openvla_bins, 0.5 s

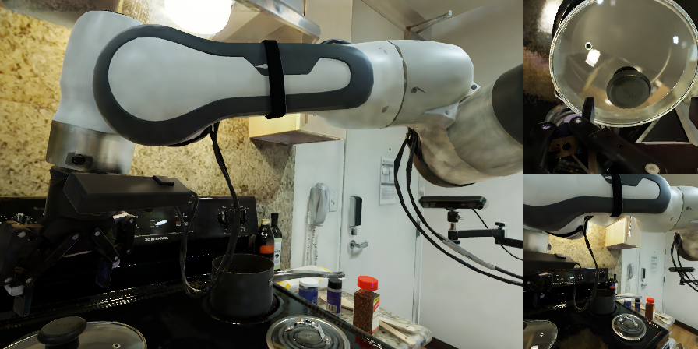R -248 156 338, -23 97 8, -45 -4 -89, 87. Camera 418, 5 -100 1

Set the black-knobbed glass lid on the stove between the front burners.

122 148 130 129 128 129 255
